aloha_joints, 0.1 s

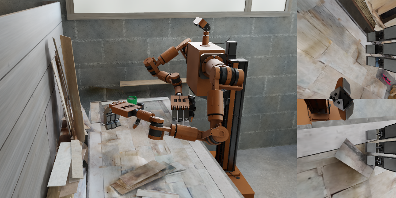R joints -34 95 -14 -104 -15 34 73, 126 118 46, -21 -25 -95, -83 -46 31, 64, tips -133 -47 136, -165 -119 129, -143 -149 127, -119 -175 117. L joints -98 -54 -89 97 -112 -45 -105, 523 289 119, -14 3 -99, 99 -3 -14, 78, tips -133 51 135, -170 140 127, -146 168 126, -118 191 115. Camera 564 1836 851, -10 -93 -34, -99 11 0
[-1.707, -0.939, -1.552, 1.686, -1.960, -0.777, -1.841, 0.64, -0.133, 0.051, 0.135, -0.170, 0.140, 0.127, -0.146, 0.168, 0.126, -0.118, 0.191, 0.115, -0.602, 1.657, -0.240, -1.819, -0.264, 0.586, 1.268, 0.56, -0.133, -0.047, 0.136, -0.165, -0.119, 0.129, -0.143, -0.149, 0.127, -0.119, -0.175, 0.117]

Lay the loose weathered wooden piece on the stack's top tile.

[-1.707, -0.939, -1.552, 1.686, -1.960, -0.777, -1.841, 0.63, -0.133, 0.051, 0.136, -0.169, 0.139, 0.128, -0.145, 0.168, 0.127, -0.118, 0.191, 0.115, -0.615, 1.656, -0.240, -1.803, -0.273, 0.568, 1.272, 0.55, -0.132, -0.047, 0.136, -0.164, -0.118, 0.128, -0.143, -0.149, 0.126, -0.118, -0.175, 0.117]
